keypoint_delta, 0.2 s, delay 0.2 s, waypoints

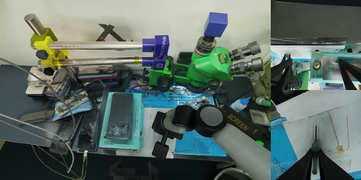R 84 562 136, 1 100 -1, -91 1 41, 12. L -34 524 23, 3 76 65, -100 -1 5, 89. Camera 575, -5 86 50, 100 6 0

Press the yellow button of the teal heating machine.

R499500500517500492485501506 L499499501578503494424501502
